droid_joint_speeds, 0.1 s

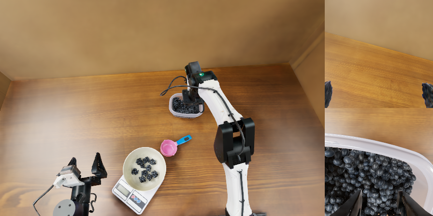R joints 10 137 122 -64 2 8, 509 -164 83, 21 0 -98, 3 -100 1, 32. L joints 4 2 2 -5 2 -14, 246 259 195, 100 3 -8, 5 -97 25, 88. Camera 71 -4 865, 47 -2 -88, -7 -100 -1

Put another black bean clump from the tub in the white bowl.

[0.00, 0.10, 0.02, 0.07, 0.00, 0.04, 0.65, 0.00, 0.00, 0.00, 0.00, 0.00, 0.00, 0.00]
